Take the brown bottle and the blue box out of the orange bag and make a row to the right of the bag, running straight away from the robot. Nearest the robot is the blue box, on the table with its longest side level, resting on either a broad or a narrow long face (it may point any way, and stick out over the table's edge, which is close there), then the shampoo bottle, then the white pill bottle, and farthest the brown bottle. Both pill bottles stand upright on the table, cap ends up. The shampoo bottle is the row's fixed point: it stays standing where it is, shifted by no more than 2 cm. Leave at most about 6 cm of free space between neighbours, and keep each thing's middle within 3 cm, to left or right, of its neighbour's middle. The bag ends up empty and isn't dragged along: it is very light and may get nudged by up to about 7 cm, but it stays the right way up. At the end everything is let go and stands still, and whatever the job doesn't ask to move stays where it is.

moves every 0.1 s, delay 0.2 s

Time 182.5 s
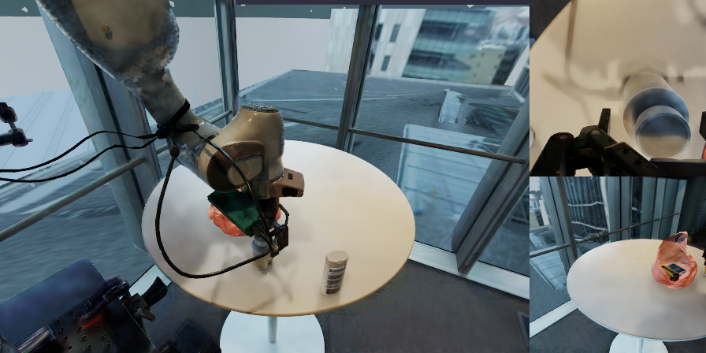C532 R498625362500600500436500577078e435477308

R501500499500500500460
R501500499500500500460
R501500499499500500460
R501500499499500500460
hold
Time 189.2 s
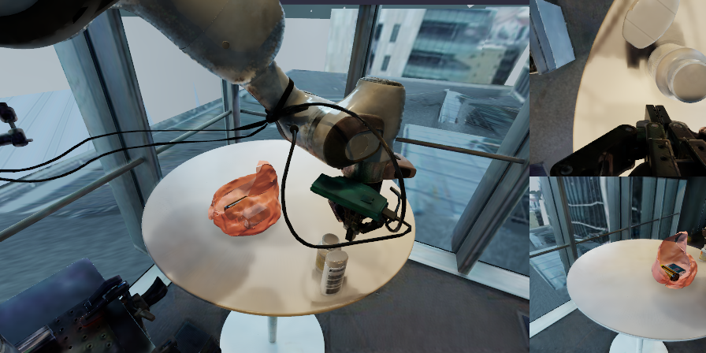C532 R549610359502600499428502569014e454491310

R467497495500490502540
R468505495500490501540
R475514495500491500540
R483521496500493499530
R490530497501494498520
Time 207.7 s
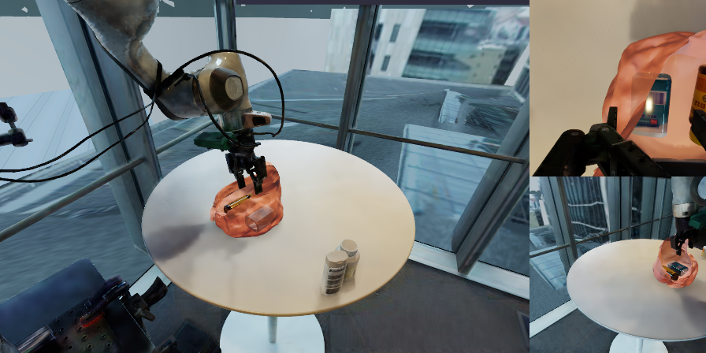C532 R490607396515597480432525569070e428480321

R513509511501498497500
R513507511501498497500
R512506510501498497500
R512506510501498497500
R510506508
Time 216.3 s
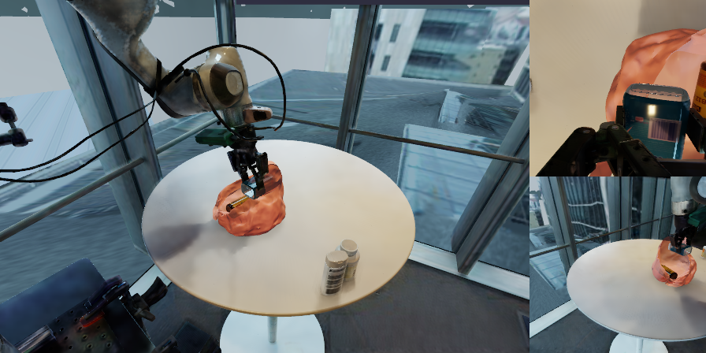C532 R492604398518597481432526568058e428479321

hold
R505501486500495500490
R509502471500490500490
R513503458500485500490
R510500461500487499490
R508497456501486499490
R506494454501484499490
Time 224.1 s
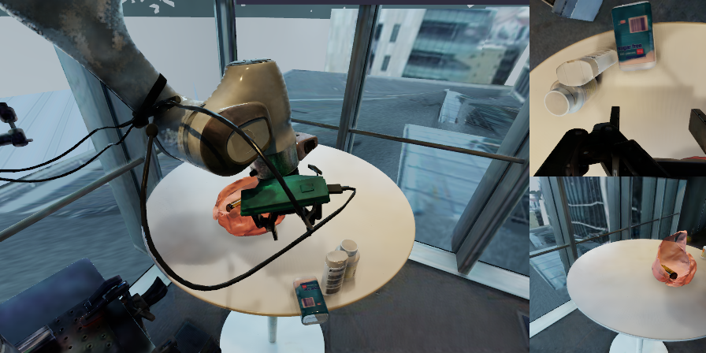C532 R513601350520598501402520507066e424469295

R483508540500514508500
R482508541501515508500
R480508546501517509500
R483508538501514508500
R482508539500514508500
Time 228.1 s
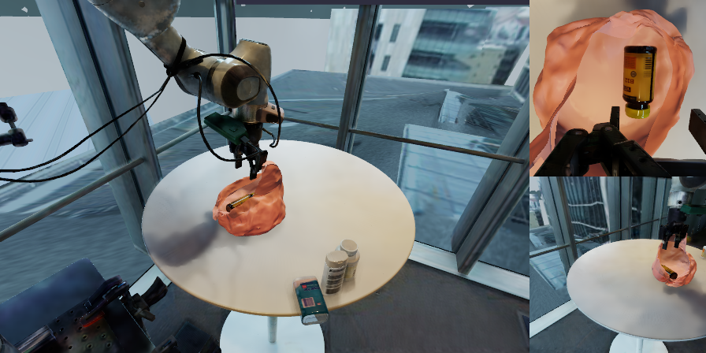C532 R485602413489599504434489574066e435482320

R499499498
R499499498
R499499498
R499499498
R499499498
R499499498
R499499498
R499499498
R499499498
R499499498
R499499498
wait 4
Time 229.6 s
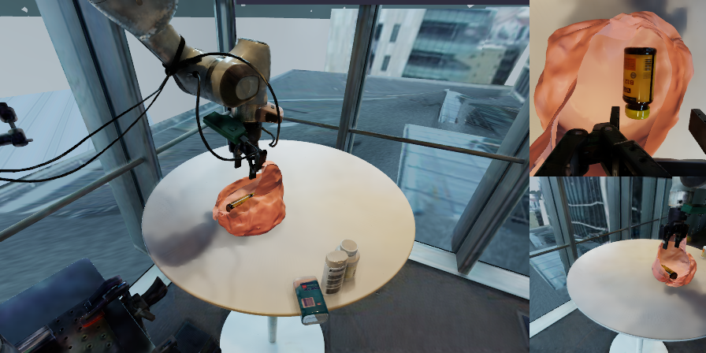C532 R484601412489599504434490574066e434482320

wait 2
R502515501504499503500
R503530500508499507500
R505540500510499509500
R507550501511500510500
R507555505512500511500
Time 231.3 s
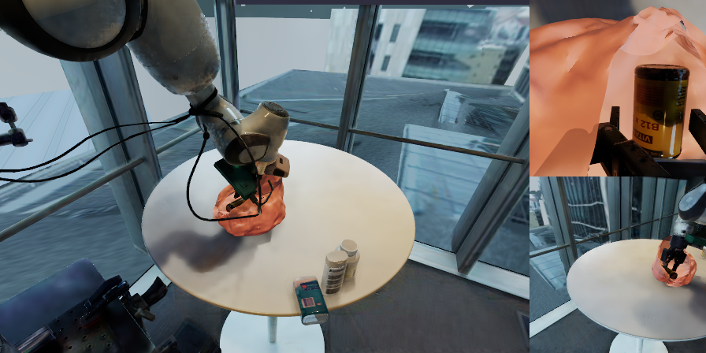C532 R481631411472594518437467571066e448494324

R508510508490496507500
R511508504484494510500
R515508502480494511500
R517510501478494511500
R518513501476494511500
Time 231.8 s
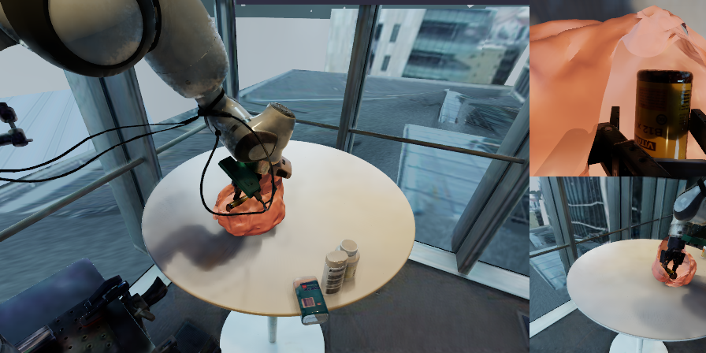C532 R481631410462592506436469570066e450499328

R516515503482497507494
R515517506488499503494
R512518505493500500500
R510515502495501499500
R509511502496501498500
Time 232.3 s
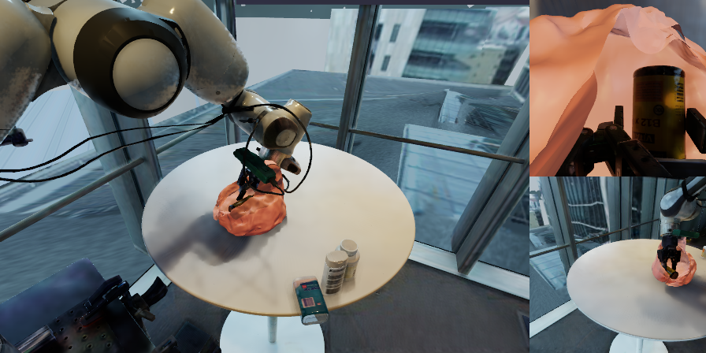C532 R483632410453587489435474571060e453510334

R508508501496501498500
R507507502497501498500
R505505503
R504502503
R502500502
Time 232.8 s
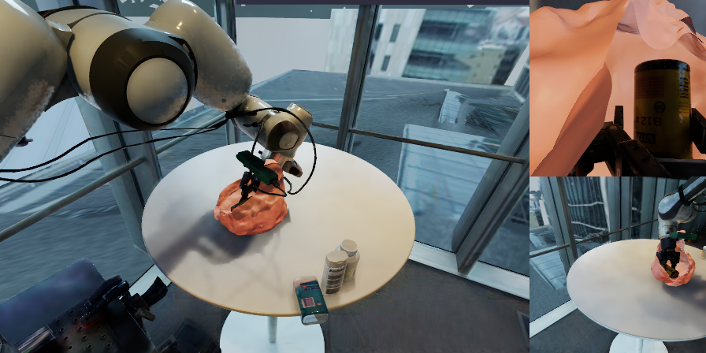C532 R485634410454587486435477572060e454514335

R501498501500500500460
R500498500500500500460
R499499499500500500460
R499500498500500500460
R499499499500500500460
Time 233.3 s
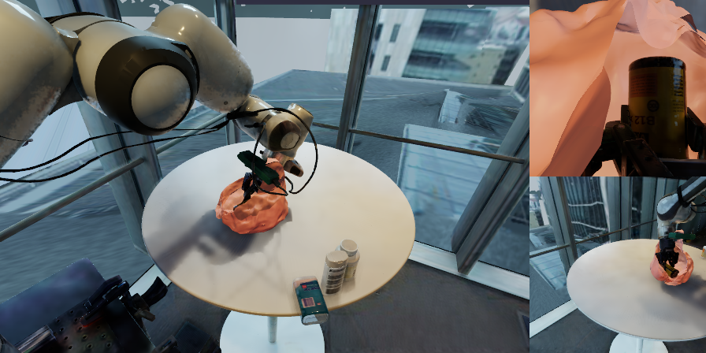C532 R486634410454588486435478573050e455515336

R499499499500500500460
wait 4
R499496499
R499494499
R500473495501500499490
R502452491502500498490
R503433487505501495490
R503422483508503492490
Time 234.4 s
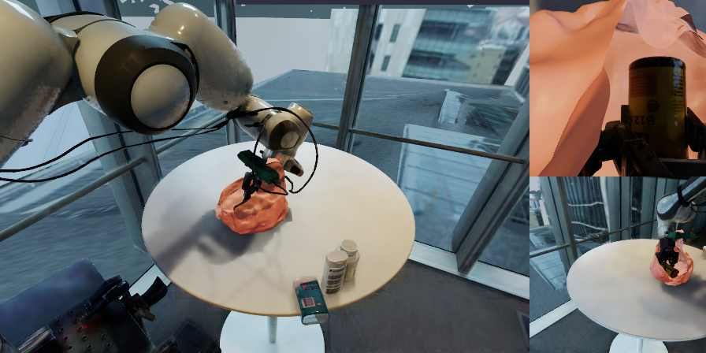C532 R486632411455588486435478573050e453511334

R502419479512504488490
R500421478515506485490
R495445480513505489490
R490468483509503494490
R490489488506501497490
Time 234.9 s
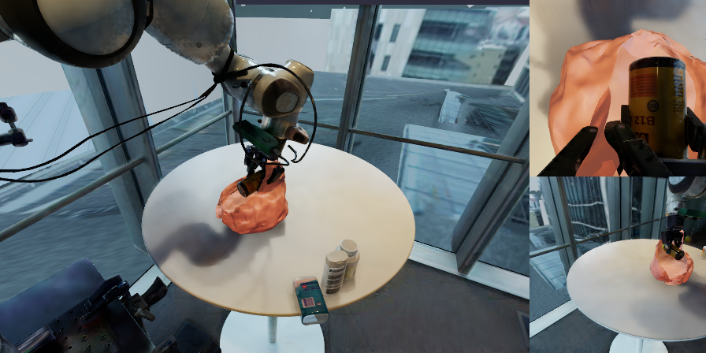C532 R491605408468595497435480573050e446494325

R493500495505500499490
R496503499504500500490
R498501502504500500490
R499497502504499500490
R499495502503499500490
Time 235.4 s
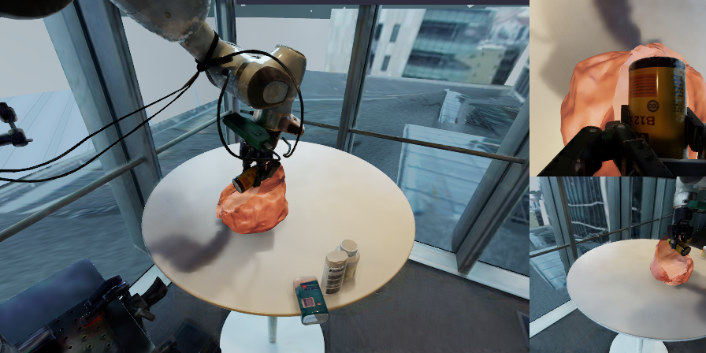C532 R489603404470595500435480574050e441486320

R499495501
R499497500
hold
hold
hold
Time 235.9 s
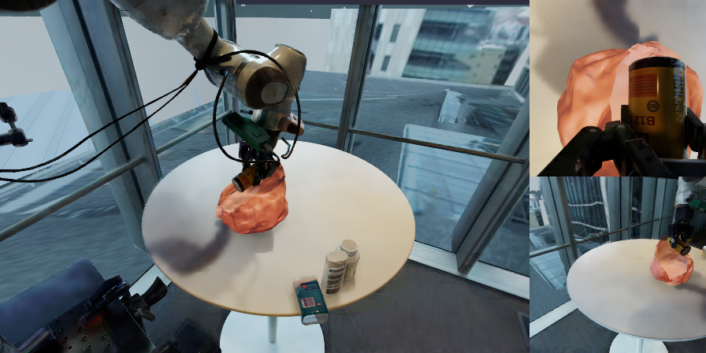C532 R488602405470595502435478572050e441485319

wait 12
R513499496499506494490
R525496490498512489490
R534494483496517485490
R537491477494519482490
R535488475494520480490
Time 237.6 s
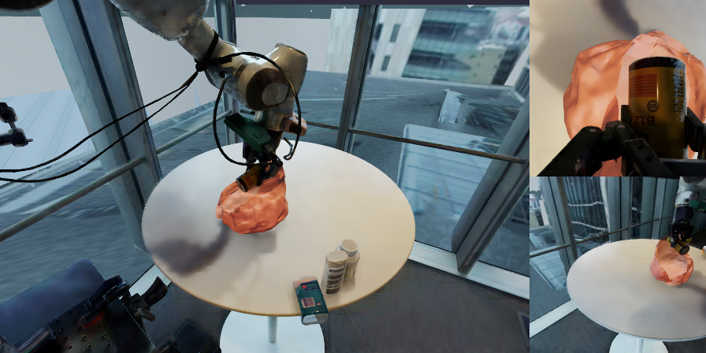C532 R495602404476597505440481577050e440484318

R533487475494520480490
R531487475494520480490
R532487475494521480490
R532488475494521480490
R533489475495521480490
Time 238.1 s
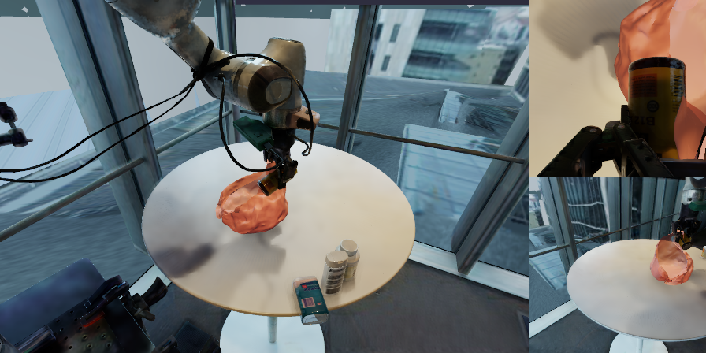C532 R511600397501600502458498591050e438482317

R533490476495521481490
R533491476496521481490
R534492477496520481490
R535493477496520480490
R536496479496520480490
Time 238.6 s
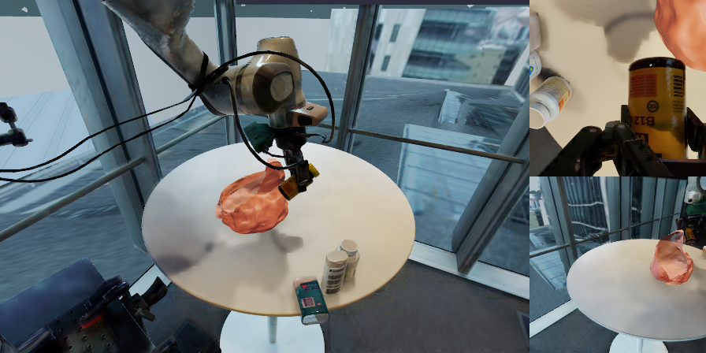C532 R525598389523597493483511598050e435481318

R537498480496520480490
R539501481496520480490
R542502483496521480490
R544503484496520479490
R546504485495520479490
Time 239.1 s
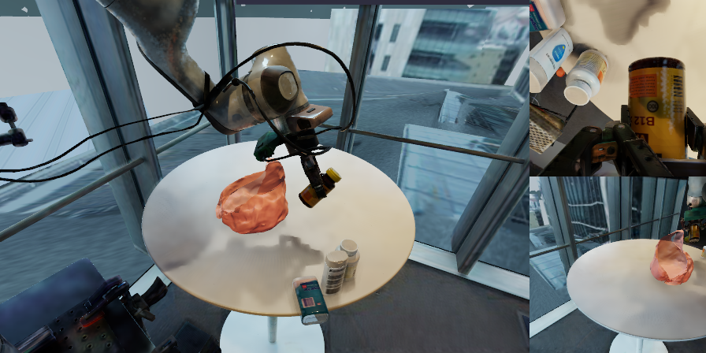C532 R538598380541589481511516598050e435484322

R547504485495520479490
R547504484494521479490
R547504483493521478490
R546504483493521478490
R544509486493521478490
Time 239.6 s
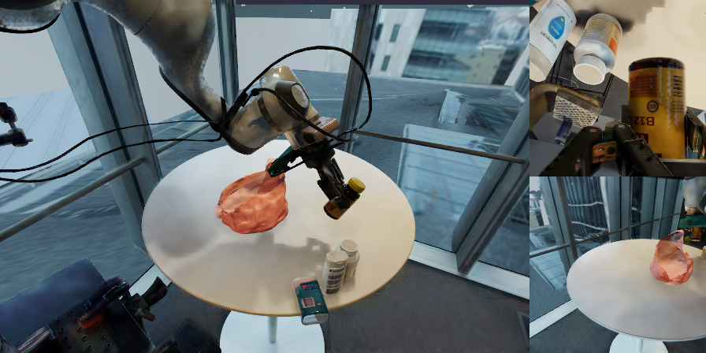C532 R553601373553578466538514591050e438492331

R542513487492521477490
R534523492492519478490
R527531497492518479490
R519526501493513483490
R513528504494511485490
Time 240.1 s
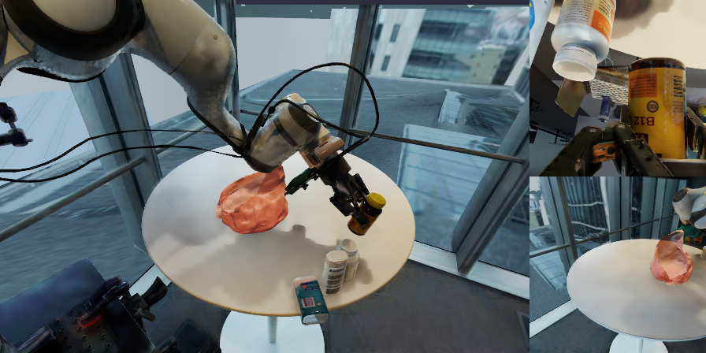C532 R564610366557564448562508578050e442507341

R509530505495511486490
R506523505496509488490
R505519505497507490490
R505514504497505492490
R504508502497504494490
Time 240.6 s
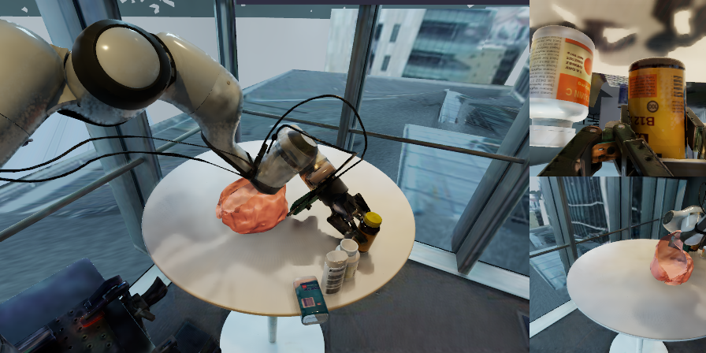C532 R566624367559555440570502571050e444523348

R504505501498504495490
R502504501498503497517
R501504500499503497517
R501504500499502498517
R501502499499502498510
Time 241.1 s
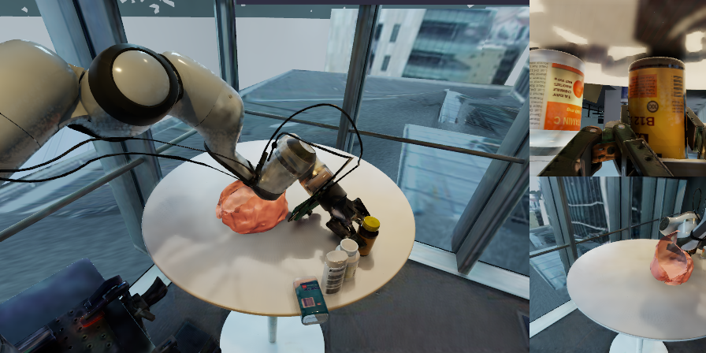C532 R567626368559552438572501570057e445529349

R501499499499502498500
R502497500500502498500
R501497499499502498500
R501497499
hold
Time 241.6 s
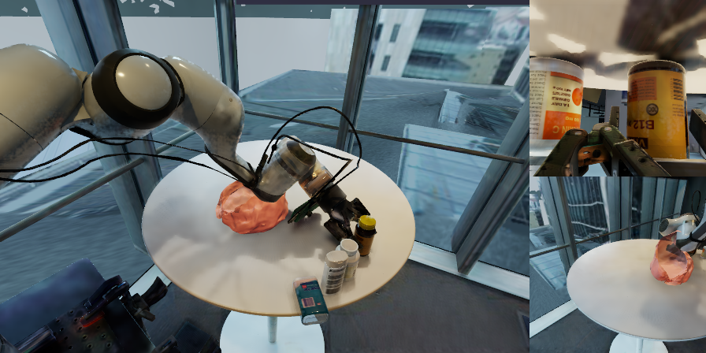C532 R567627368559551438572500569067e445531350

hold
hold
R499484501
R497468502
R494447504
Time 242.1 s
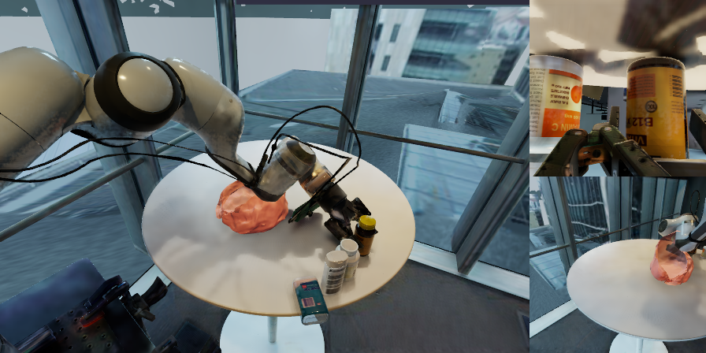C532 R567627368559550437573500568067e445530350

R489431506
R482422510500499503522
R475421511500499504522
R476445505500499505518
R479470499500499505508
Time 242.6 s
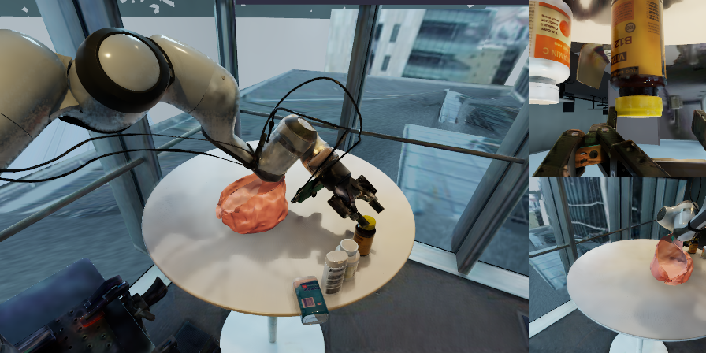C532 R568604372560548436574497568080e442523349

R484491493499499505500
R488501491499499505500
R490502492498498504500
R491500495499498504500
R492498497499498503500
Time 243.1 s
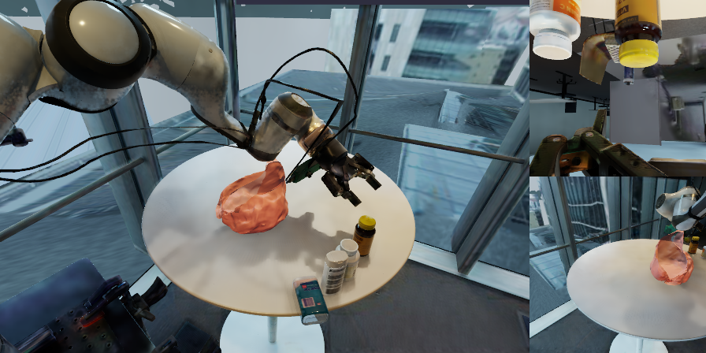C532 R565597373559549436574498567088e438515348

R495497498
R497498499
hold
R502501500
R503502501
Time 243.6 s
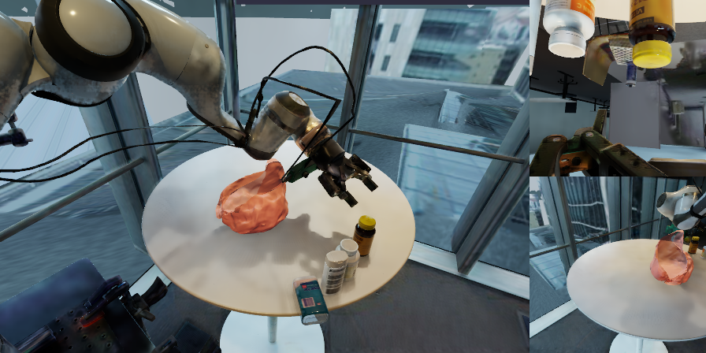C532 R562596372558550436574501568088e437513348

R503502502
R503501502
R503501502
R502501501
R502501501
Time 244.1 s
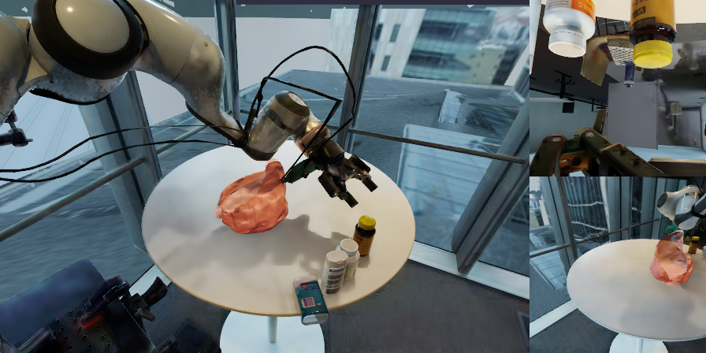C532 R562597372559550437573501568088e437512348

R502501501
R502501501
R502501501
R503501501
R503501501
R502500501
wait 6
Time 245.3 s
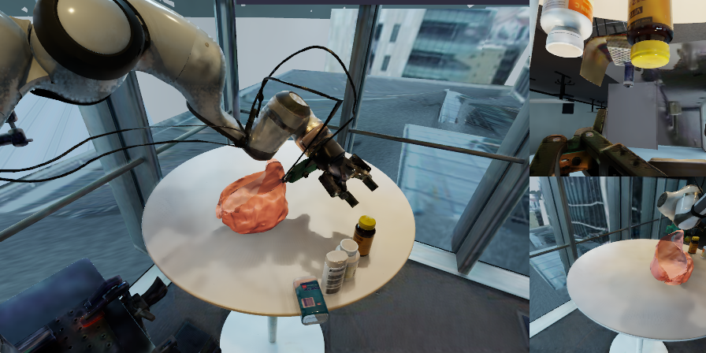C532 R563597372559550437573500568088e437513348

hold
hold
hold
hold
hold
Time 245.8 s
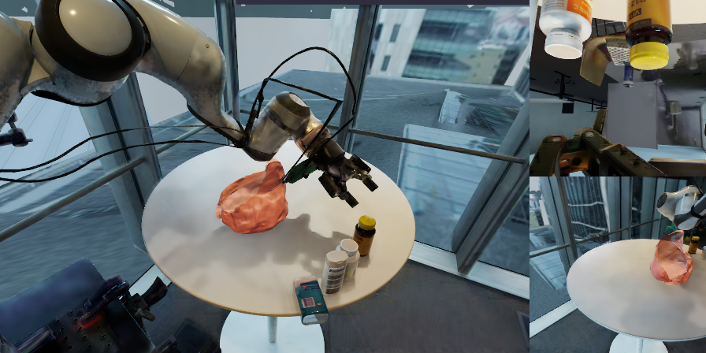C532 R563597373559550437573500568088e438513348

hold
hold
hold
hold
hold
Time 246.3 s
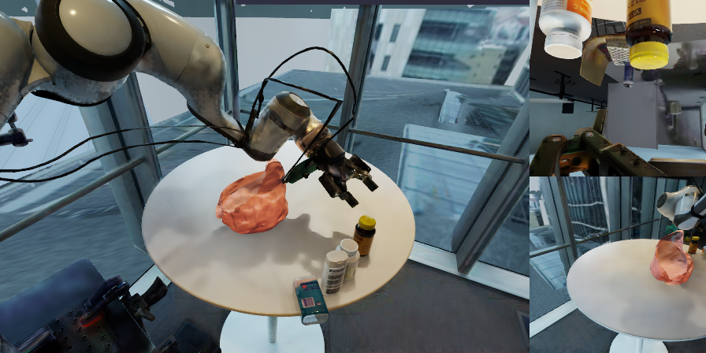C532 R563597372559550437573500568088e438513348

hold
hold
hold
hold
hold
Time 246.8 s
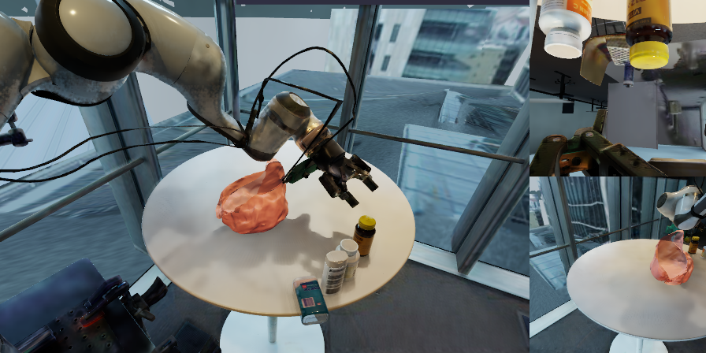C532 R563597372559550437573500568088e438513348

done
